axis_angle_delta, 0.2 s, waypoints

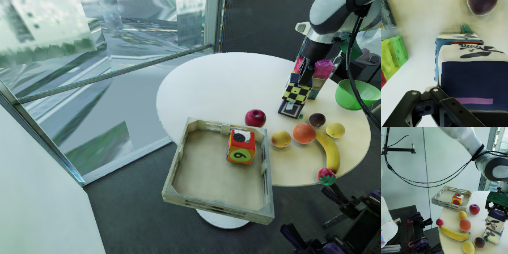R 587 -213 131, 0 1 -100, -53 85 1, 67. Camera 315 448 518, 58 -38 -72, -55 -84 0

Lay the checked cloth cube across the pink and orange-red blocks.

position: 0.1 -0.2 3.1; rotation: -0.35 -0.58 0.74 0.1; gripper: 2.6
